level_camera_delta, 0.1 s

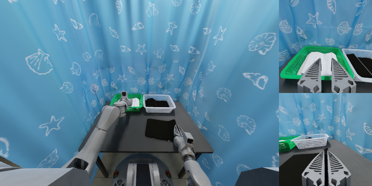R 305 571 427, 16 19 97, 98 6 -17, 10. L -109 471 672, 3 43 90, 100 -6 -1, 43. Base. Camera 656, 0 51 86, 100 0 0

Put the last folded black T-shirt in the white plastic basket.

R474467505499499495490 L500500500500500500502
